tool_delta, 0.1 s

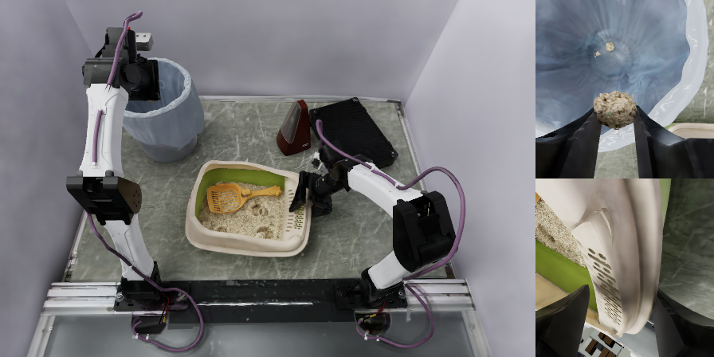R 119 860 408, -53 85 3, 85 53 -8, 60. L -308 639 649, -2 72 69, 100 0 4, 33. Camera 946, 2 86 52, 100 -2 0

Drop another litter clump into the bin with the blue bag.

R500500500500500500460 L524484540502507500467
